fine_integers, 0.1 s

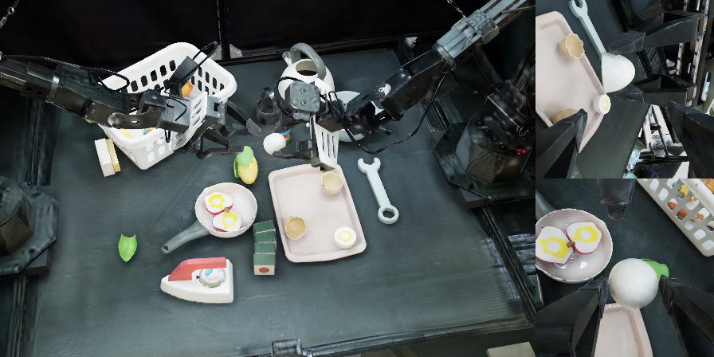R -1 -43 169, 32 74 -59, 94 -16 31, 36. L -11 14 193, -1 -90 -43, -35 -40 85, 59. Camera -703 98 927, 63 -11 -77, -17 -98 0
-121,-4288,16878,-18090,-17789,-11925,3626,-1098,1356,19332,19848,-3627,2206,5940

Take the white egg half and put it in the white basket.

-121,-4287,16904,-18093,-17772,-11925,2514,-892,689,18960,19877,-3598,2136,5242
